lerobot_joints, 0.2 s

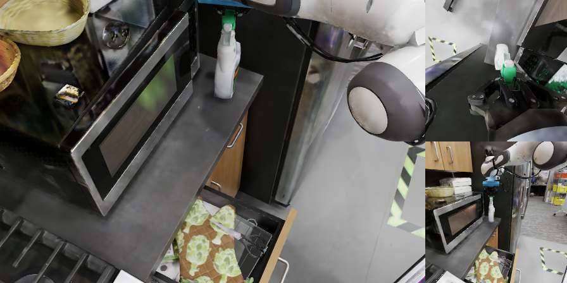R joints -4 42 -4 -64 -3 114 41, 782 -110 264, 12 -12 -99, 74 68 1, 26. Camera 144 437 964, 44 -34 -83, -61 -79 0
{"j1.pos": -3.6, "j2.pos": 41.7, "j3.pos": -4.5, "j4.pos": -63.7, "j5.pos": -2.6, "j6.pos": 113.8, "j7.pos": 41.1, "grip.pos": 29}

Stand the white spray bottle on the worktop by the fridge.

{"j1.pos": -2.6, "j2.pos": 42.4, "j3.pos": -5.6, "j4.pos": -63.2, "j5.pos": -3.1, "j6.pos": 113.5, "j7.pos": 42.6, "grip.pos": 0}
